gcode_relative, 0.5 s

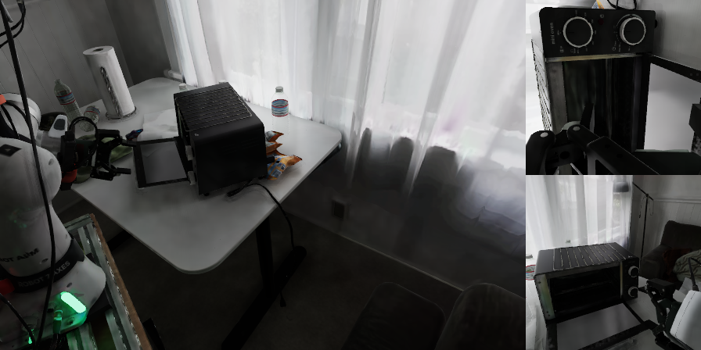R 248 262 147, 87 -22 -44, -43 11 -90, 87. Camera 149 -568 646, 42 66 -62, 81 -58 -7

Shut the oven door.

G91 G1 X-11.1 Y-3.3 Z-54.0 A1.6 B5.5 C0.3 S87.6
